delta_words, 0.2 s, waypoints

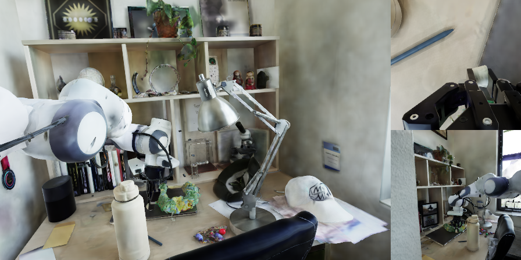R -208 453 820, -20 97 -12, -40 3 92, 20. Camera 523, -1 19 98, 100 6 0

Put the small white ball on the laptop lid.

R left 23 up 2 away 41 tipaway 5 cw 8 tipright 10 close 20
